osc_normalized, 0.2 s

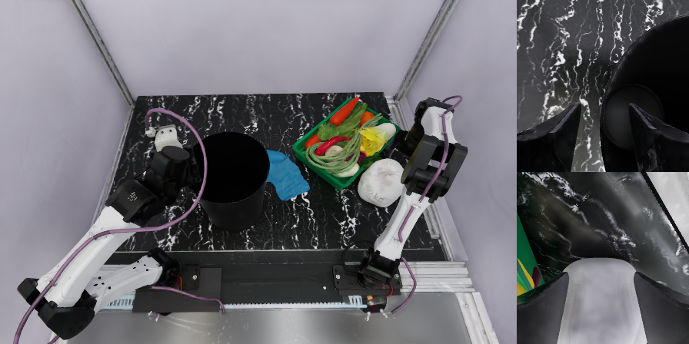R 365 -466 65, 0 -3 -100, -64 -77 2, 69. L 243 220 260, 86 3 -50, 11 -99 12, 52. Camera -183 8 936, 52 1 -86, 0 -100 -2

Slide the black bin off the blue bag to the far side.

[-0.002, 0.001, -0.021, 0.011, 0.012, 0.002, -0.61, 0.005, -0.001, -0.016, 0.000, 0.000, 0.000, -0.20]
